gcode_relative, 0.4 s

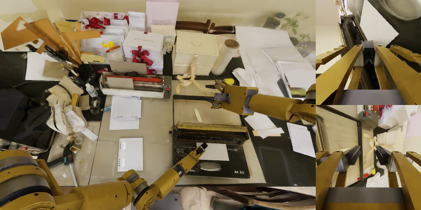R 631 -222 206, 64 13 -76, 77 -7 64, 43. L 428 -212 53, 48 -71 -52, -30 43 -85, 0. Camera 306 34 703, 47 -5 -88, -4 -100 4

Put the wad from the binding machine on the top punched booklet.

T1 G91 G1 X0.0 Y0.0 Z0.0 A0.0 B0.0 C0.0 S44.5
T2 G91 G1 X-8.0 Y-3.0 Z-5.2 A0.1 B-0.1 C-0.3 S0.0
